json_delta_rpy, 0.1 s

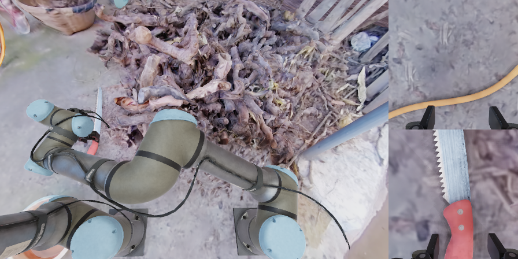R 395 514 43, 7 0 -100, 4 -100 0, 59. L -465 570 312, 0 0 -100, 97 24 0, 64. Camera 75 -6 803, 45 -1 -89, -1 -100 1

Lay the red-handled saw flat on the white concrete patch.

{"right": {"position": {"x": 0.0, "y": -0.3, "z": -2.3}, "grip": 0.66}}
